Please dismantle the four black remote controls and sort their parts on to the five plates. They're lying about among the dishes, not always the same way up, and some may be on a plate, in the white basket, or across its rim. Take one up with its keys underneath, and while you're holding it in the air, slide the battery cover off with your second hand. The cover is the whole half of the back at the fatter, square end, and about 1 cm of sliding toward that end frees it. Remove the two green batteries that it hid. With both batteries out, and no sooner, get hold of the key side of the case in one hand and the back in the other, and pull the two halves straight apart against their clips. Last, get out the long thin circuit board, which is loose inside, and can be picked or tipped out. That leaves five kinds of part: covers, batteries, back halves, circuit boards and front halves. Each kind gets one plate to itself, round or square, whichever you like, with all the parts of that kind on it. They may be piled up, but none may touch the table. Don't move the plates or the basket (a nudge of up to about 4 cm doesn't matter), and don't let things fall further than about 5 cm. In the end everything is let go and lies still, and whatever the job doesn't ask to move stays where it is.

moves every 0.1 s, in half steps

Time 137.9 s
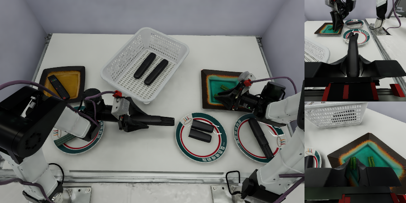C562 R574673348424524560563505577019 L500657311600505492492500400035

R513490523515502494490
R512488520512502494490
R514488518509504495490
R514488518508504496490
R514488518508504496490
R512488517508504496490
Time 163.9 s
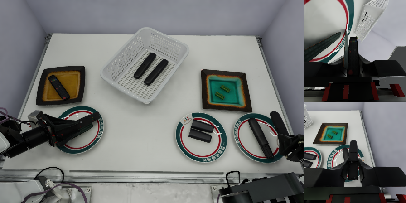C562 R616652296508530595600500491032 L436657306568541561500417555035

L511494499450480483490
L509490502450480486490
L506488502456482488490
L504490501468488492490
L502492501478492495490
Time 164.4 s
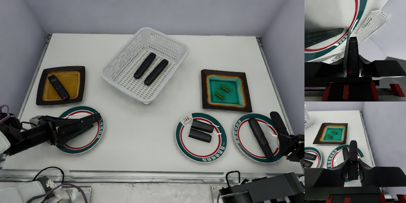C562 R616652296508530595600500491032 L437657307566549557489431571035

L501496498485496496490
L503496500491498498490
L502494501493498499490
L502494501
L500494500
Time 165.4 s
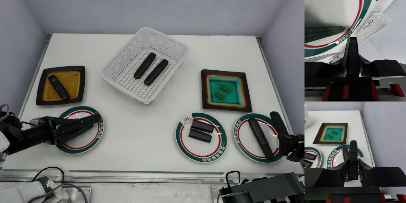C562 R616652296508530595600500491032 L437656307565552556487436575035

hold
R503518500503500500490 L513476487502500504490
R503536500506500499490 L525452474502500507490
R503544500507500498490 L518428486505500517490
R502538501507500498490 L505422504503498522490
R508520503506498492490 L490430520496496525490
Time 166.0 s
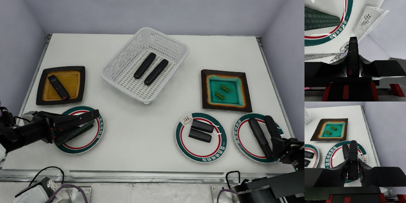C562 R615660296507531595600503491032 L440644306560554559496428570035

R509508505509498489490 L479436530494494531490
R508510503508498493490 L477442533493494535490
R503510502507498495490 L480460525494494531490
R502508504507498495490 L474462530496492535490
R502508504507498495490 L470466535496492540490
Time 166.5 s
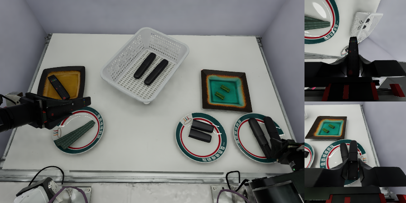C562 R616664296508530595600500492032 L437631312547564560510428569035

R500506503507498498490 L465458544500492548490
R499500502506500499490 L461456553504492554490
R499494502506500499514 L455470554502490555490
R497494500504500498512 L449480554501488557490
R497494500504500501510 L447488558503488558490
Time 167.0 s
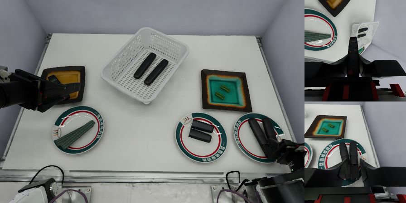C562 R617665296508529595600499492043 L433621321526573563530431566035

R497496500 L446490559506488561490
R497480500 L445496561507490562490
R497462500 L442498564510490564490
R497446500 L438502569512490566490
R497436500 L436504574516490566490
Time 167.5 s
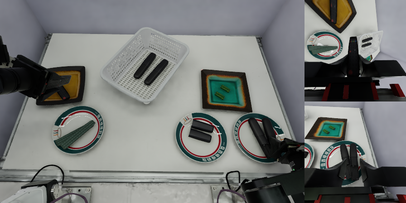C562 R616660297509527596600495492043 L429621328502577564549444566035

R499452502501500506500 L437506577518492568490
R496474499500500510500 L437508580521492567490
R494492498500500513500 L438520581521492567490
R497496500499500512500 L438534579518492568490
R502492501499500507500 L438552576515490568490
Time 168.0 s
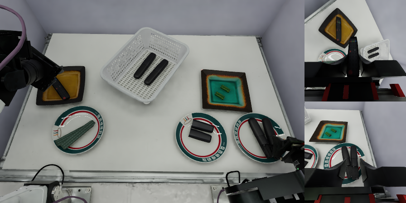C562 R616657296508527596600498492043 L423625339477568570567459562035

R504488501 L438556576515490568490
R504490501 L441556575518490568490
R503492500 L441556575521490567490
L451532558520490552490
L451532556520490549490
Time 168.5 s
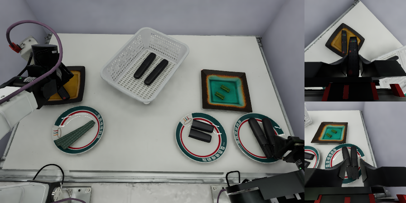C562 R616656296508528596600500492043 L417639349457556571577481561035

L454532555523490549490
L460526545519492540490
L463544540516492541490
L463540540518492542490
L463550544521492545490
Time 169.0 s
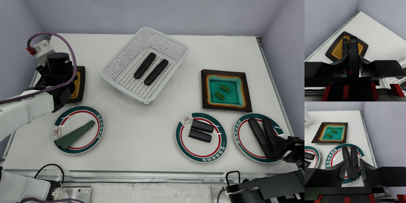C562 R616655296508528596600500492043 L413650357447542574580494560035

L465564538518492545490
L469538526517492534490
L473518522520492526490
L476504517522490520490
L479514511519490518490
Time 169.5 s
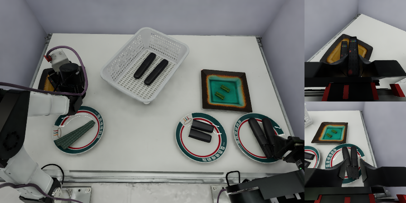C562 R616655296508528596600500492043 L410661362442530576580504560035

L479526501512492517490
L482524494509492512490
L483516492510492510490
L485512490509492507490
L484516488507492508490
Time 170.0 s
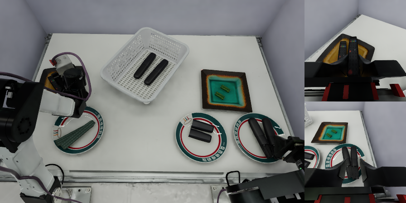C562 R616655296508528596600500492043 L410665364441525576580506560035

L486520486503492505490
L487520484503492505490
L487522484503492505490
L487518484503492505490
L487514484503494505490
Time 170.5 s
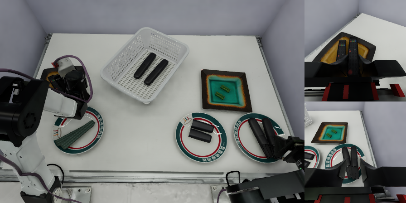C562 R616655296508528596600500492043 L409668364440525576579506560035

L487506484503494505490
L487504484503494505490
L486506482502494504490
L486508482501494506490
L487508484499494504490
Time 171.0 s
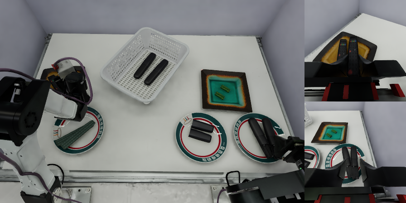C562 R616655296508528596600500492043 L409669363439524576579507561035

L491502493500494503490
L494496498
L496494499
hold
hold
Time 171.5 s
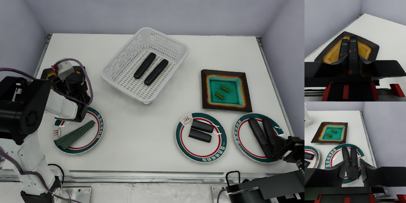C562 R616655296508527596600500492043 L408669362437522575577507563035

hold
R470498512500484500512 L500498500500500500514
R441494523500468500512 L500500500500500500512
R440494521502468501509 L500498500500500500512
R423494523500462503500 L502470501
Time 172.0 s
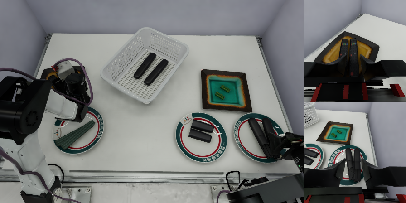C562 R612654299498527596600497503054 L408669362437523575577507563047

R413498523501460506500 L504440501500502500500
R425498517498466506500 L504438501
R426498516499466507500 L526426505501510498511
R434498512498470506500 L548436507496520499511
R426498516498466506500 L567442509490528500508
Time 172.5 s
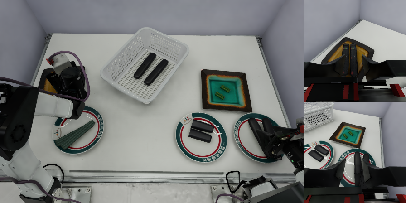C562 R600653303478527594597497524054 L410658362439521577579506561057

R437498512498474506500 L560456511491524498500
R441498510498476506500 L567458515491528498500
R443496511498474506500 L574460520491532498500
R433496514497470508500 L591452523491538498500
R446498511495476509500 L577450522494532498500
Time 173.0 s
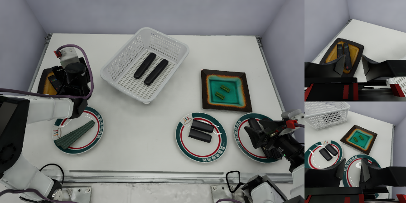C562 R590651307460526588590495543054 L422652363452526584588508547057

R447498509495476509500 L580448525497534498500
R444496512497476508500 L584454523494536498500
R436494516495470506500 L595458522492540497500
R430494518495468506500 L608454524492544497500
R435494520496468505500 L611454524495546496500
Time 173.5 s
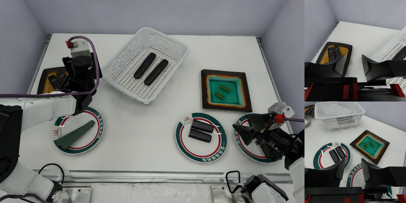C562 R578650309442525578580497560054 L436646366469530591595509529057

R441496520495472503500 L605458522495544496500
R443496521495472503500 L608466519494544495500
R441494523494472501500 L610470518494546495500
R444496522496472499500 L608472519495544496500
R443498524496472499500 L610484518495546496500
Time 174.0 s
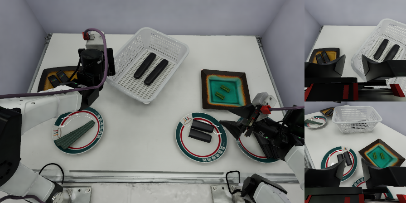C562 R566648313425524561563498578054 L453642369492533594600507506057

R443500524496474499500 L612496520492546497500
R444500522494474498500 L608508519491544498500
R444500522495474496500 L610520518491544498500
R446498523497474498500 L611524514491546498500
R445502521498474496500 L610522515491546498500
